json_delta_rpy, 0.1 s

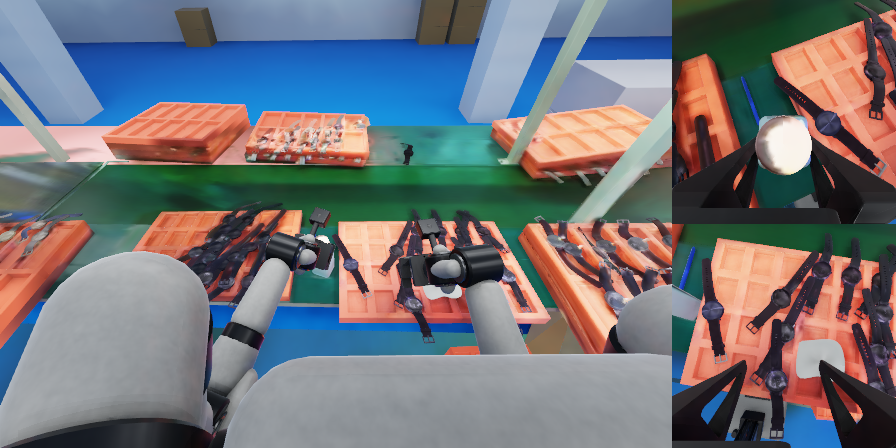R 449 -143 123, 54 8 -83, 15 -99 0, 89. L 534 107 91, 58 -26 -77, -41 -91 0, 54. Base. Camera 64 58 683, 70 1 -72, 0 -100 -2

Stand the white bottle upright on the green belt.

{"left": {"position": {"x": 0.5, "y": -0.5, "z": 2.1}, "rotation": {"roll": 0.0, "pitch": -0.3, "yaw": -0.1}, "grip": 0.47}}
